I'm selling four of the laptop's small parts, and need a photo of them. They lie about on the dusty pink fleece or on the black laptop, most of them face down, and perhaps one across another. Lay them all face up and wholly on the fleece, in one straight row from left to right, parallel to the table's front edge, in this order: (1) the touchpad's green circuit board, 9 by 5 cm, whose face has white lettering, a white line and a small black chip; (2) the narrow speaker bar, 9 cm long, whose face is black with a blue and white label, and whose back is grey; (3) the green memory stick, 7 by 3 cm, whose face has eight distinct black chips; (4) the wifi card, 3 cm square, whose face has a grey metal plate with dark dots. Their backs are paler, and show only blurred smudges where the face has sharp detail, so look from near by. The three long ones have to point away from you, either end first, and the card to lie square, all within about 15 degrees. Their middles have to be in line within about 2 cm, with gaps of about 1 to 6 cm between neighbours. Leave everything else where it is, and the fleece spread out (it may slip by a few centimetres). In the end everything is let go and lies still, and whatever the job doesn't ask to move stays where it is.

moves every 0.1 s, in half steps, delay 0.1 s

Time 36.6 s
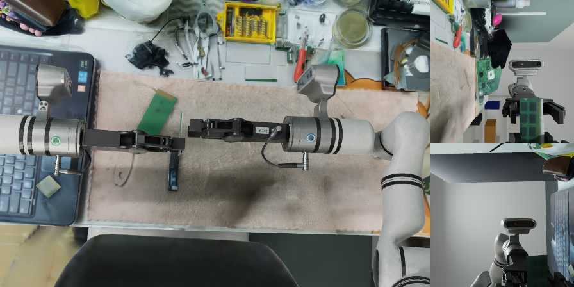C580 R510662277400502504502600500058e585645225 L505667271599513495513401501032e406638228

R547508500498500478500 L518552485504500538490
R546514499500500478500 L518554489504498540490
R546516499501500480500 L518552489504500540490
R546516499499502480500 L516550489506502538490
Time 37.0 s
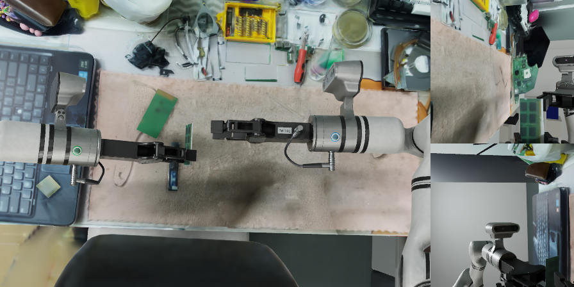C580 R519664277401516504516599499058e592641224 L510678267592539496540408501032e401633231

R546514497498500478500 L515550492506502538490
R546516499500500478500 L516548489506502538490
R546516499500500478500 L517546491508502537490
R544516497499500480500 L517546493510504537490e539492565
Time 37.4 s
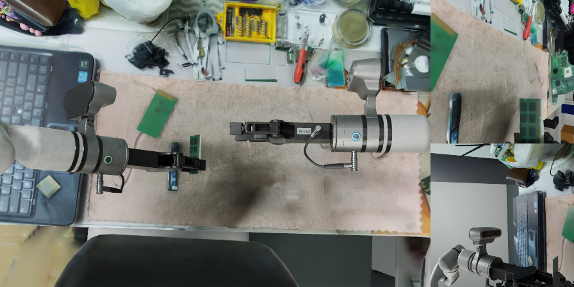C580 R527667277405531504531595499058e598638223 L513689264578563496563422502031e402628242

R542514497499500480500 L517546493510506537490e558512555
R540514498498502478500 L519544491508506537490
R534512498500500478500 L516542489506504538490
R533512501500500478500 L517540491504504538490
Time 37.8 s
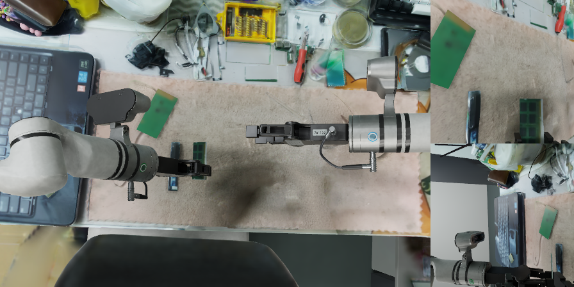C580 R535669276410544504544590498058e603634222 L515698262558582498582442499031e415629254

R528510499501500480500 L513536492504504538490
R524510500501500480500 L509534494504504538490
R518510499499500480500 L507528495504504536490
R516508499498500478500 L506524497502502536490
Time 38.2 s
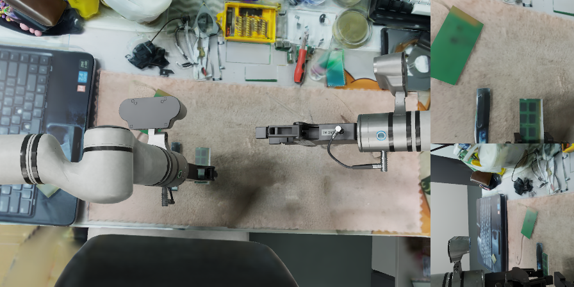C580 R539671276417556503556583497058e606631222 L516706261533594499594466497031e435628262

R514506500500500478500 L506518497502502538490
R516506501501500480500 L506512497502502538490
R516506501501500480500 L505510495504502534490
R514506502500500478500 L503512495503502530490
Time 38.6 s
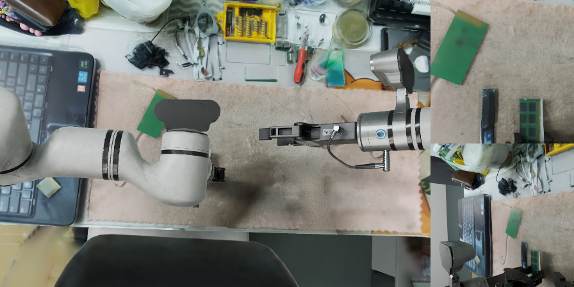C580 R542672276426567503567574496058e608627223 L516710261507600500600493497031e455624266

R512504500501498480500 L503512495501502518490e557470501
R514504500501498480500 L504512497e524474508
R514506500501500480500 L500512502
R514506500501500480500 L501514504
